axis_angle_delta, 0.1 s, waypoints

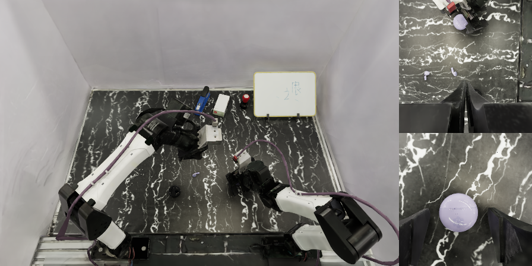R 261 -133 22, 63 43 -64, 57 -82 1, 79. L 242 23 257, 1 -69 -72, -100 -1 0, 0. Camera -123 31 975, 53 -1 -84, -1 -100 0

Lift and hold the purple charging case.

right position: 0.1 0.2 0.0; rotation: -0.27 -0.12 0.95 0.7; gripper: 8.0
left position: 0.0 0.0 0.0; rotation: -0.76 -0.45 -0.48 0.5
